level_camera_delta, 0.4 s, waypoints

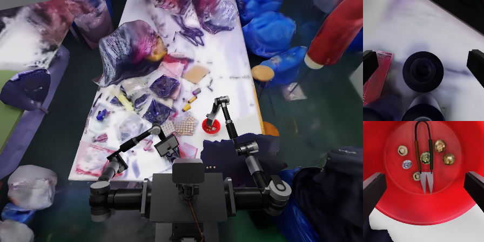R 221 1317 743, 0 100 1, 50 0 87, 60. L -81 1278 437, 35 82 -46, -81 1 -59, 66. Camera 1415, -2 87 50, 100 2 0

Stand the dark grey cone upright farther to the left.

R500500500500500500499 L500560501499500500501
